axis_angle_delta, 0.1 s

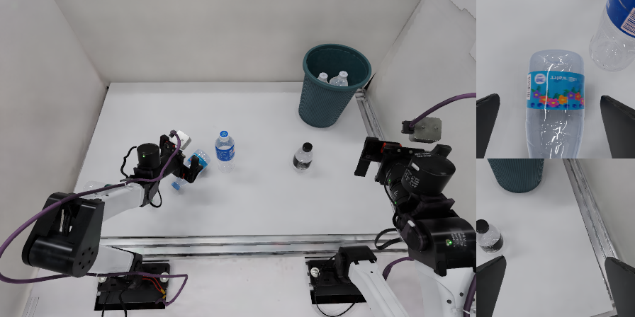R 203 -345 338, 91 -27 -31, -24 -96 12, 93. L 357 160 88, 72 -56 -40, -62 -79 0, 94. Camera -108 11 854, 52 -2 -86, -2 -100 1

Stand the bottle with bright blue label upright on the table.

right position: 0.0 0.0 0.0; rotation: -0.30 -0.33 -0.89 0.2; gripper: 9.3
left gripper: 9.4
